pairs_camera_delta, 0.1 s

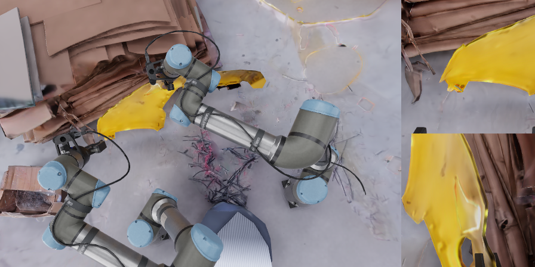R -156 -233 1122, -31 3 95, -23 -97 -4, 8. L -429 46 1029, -4 -26 96, 96 -26 -3, 88. Camera 1387, -10 -24 -96

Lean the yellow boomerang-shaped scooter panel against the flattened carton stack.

R: position x=-5 y=-13 z=+17 rotation rx=+1.8 ry=-0.9 rz=-0.5 grip=-7 | L: position x=+0 y=+0 z=+0
